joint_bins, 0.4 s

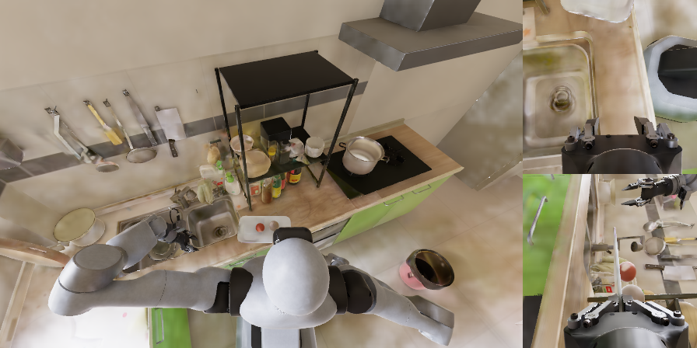R joints -92 29 3 118 -66 12 29, 282 -54 96, 53 85 0, 0 0 100, 5. L joints 55 44 16 -117 -54 -10 43, 258 399 140, 9 -33 -94, -97 -26 0, 54. Camera -120 68 1167, 63 0 -78, -2 -100 -1

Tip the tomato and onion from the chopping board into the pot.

115 116 138 130 138 120 137 0 128 128 128 128 128 128 128 155
